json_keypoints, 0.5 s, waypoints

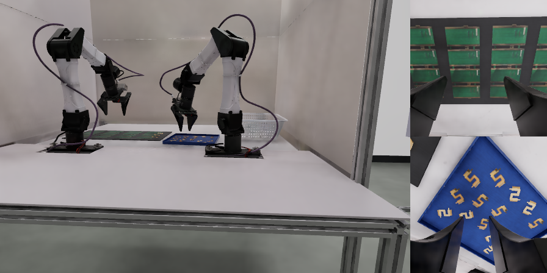R 223 -88 57, 30 25 -92, 59 -81 -3, 39. L 334 290 118, 52 -1 -86, -2 -100 0, 94. Camera -890 -273 226, 98 8 -18, 8 -100 0
{"right": {"points": [187.3, -117.7, 167.5, 205.5, -63.9, 57.7, 240.4, -111.9, 56.0]}, "left": {"points": [271.8, 290.3, 221.1, 332.5, 232.5, 118.1, 334.8, 346.5, 118.6]}}

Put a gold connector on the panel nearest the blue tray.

{"right": {"points": [148.4, -194.8, 150.6, 151.8, -137.8, 41.0, 199.6, -171.8, 40.6]}, "left": {"points": [271.6, 290.3, 221.0, 332.5, 232.2, 118.0, 334.8, 346.7, 118.5]}}
